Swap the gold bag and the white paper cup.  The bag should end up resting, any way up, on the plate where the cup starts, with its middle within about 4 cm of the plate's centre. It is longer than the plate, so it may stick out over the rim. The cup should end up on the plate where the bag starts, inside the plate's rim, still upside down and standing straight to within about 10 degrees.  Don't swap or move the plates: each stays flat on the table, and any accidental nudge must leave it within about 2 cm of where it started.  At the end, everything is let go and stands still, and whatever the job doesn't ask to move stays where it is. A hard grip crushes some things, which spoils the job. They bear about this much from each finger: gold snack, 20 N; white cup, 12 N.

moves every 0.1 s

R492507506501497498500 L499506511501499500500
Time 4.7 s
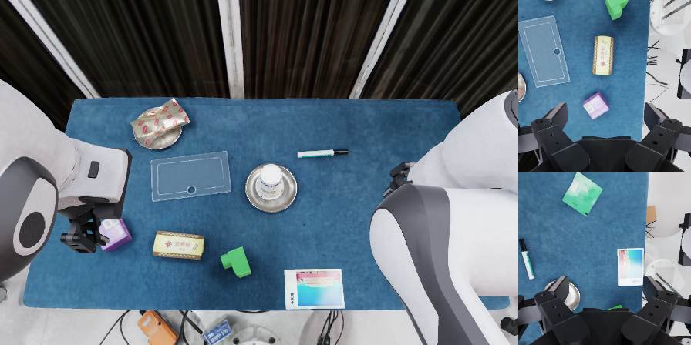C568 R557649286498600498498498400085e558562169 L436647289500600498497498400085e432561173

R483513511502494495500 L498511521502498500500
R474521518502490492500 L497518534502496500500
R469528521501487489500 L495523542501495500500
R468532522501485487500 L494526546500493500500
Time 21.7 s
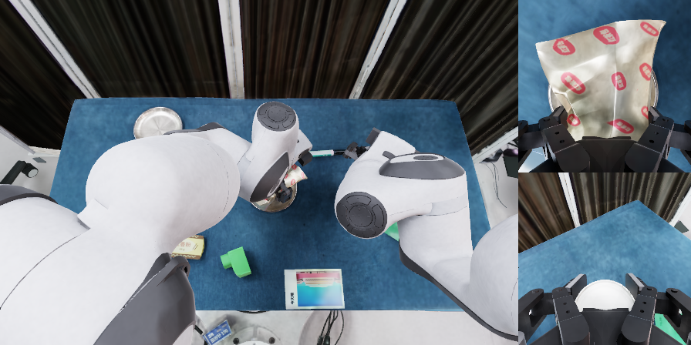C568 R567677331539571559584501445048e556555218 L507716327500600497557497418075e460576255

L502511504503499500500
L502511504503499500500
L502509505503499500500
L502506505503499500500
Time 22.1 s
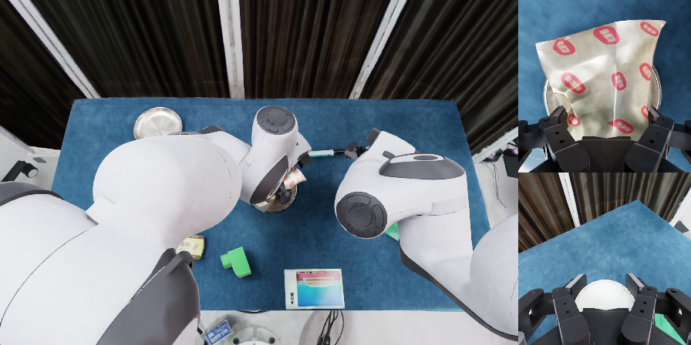C568 R567677331539571559584501445048e556555218 L507719326500600497557497418075e461577256

L502504506503499500500
L502503505503499500500
L502503505503499500500
L502502504503499500500
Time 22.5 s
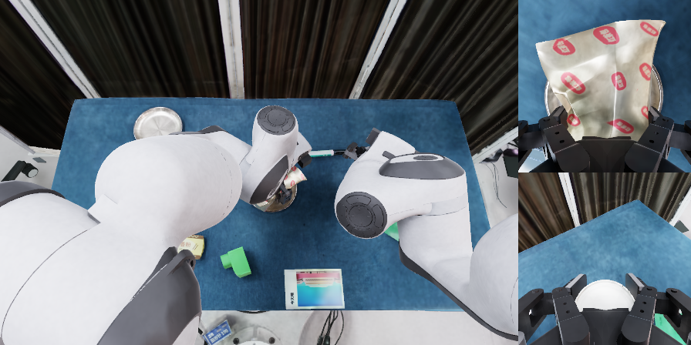C568 R567678331539571559584500445048e556555218 L507719327500600498558498418075e461577257

L501502504
L501501502
hold
hold
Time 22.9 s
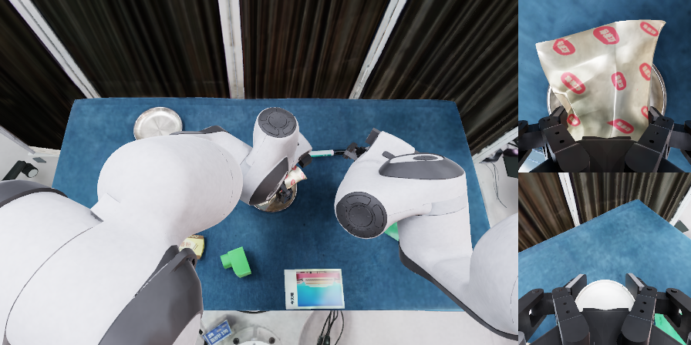C568 R567678331539571559584500445048e556555218 L508720328500600499558499419075e461578257

hold
hold
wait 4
L500500499500500500510
L499500499500500500510
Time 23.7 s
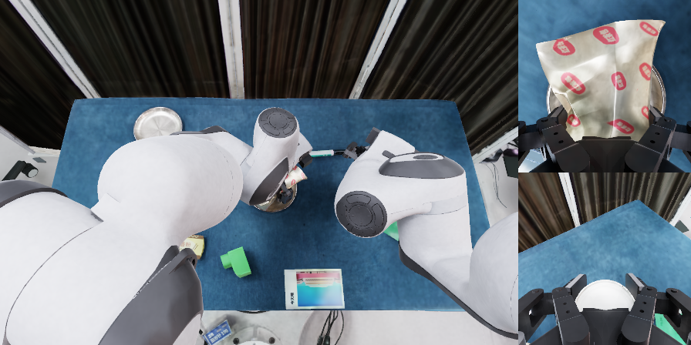C568 R567678332538571559584501445048e556555218 L508720328500600500558500419081e461578257

L499500500500500500507
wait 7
L500488498
L501475498
L501461497
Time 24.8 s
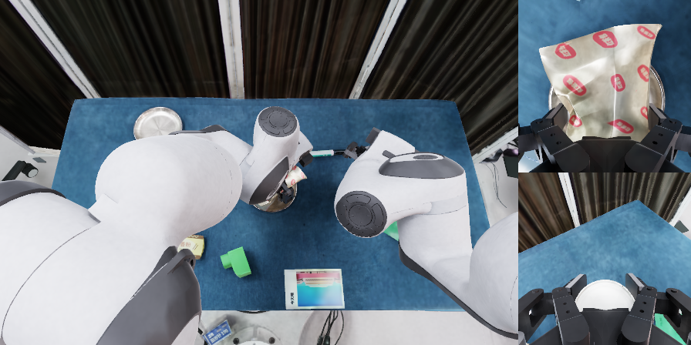C568 R567678332539571559583500445048e556555218 L508718329501600500558500418085e460577256

L500450495
L494444493499498501500
L488442491498496501500
R488501504 L478447489498494501500
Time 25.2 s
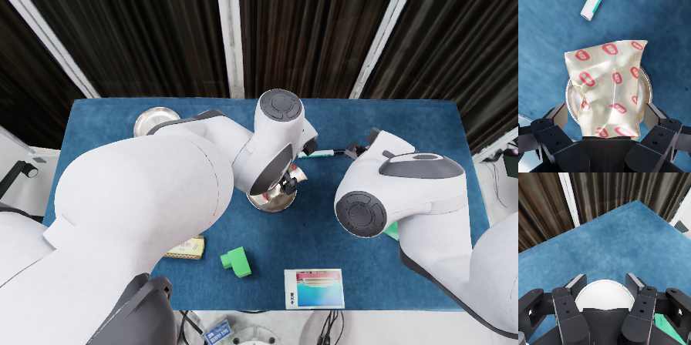C568 R567678332539571559584500445048e556555219 L508704330501600502559501419085e457571250

R476502509500498499500 L470453487498493501500
R464503513 L461464485497492501500
R456504516499497500500 L455472484497491500500
R453505517499497501500 L451482484497490500500
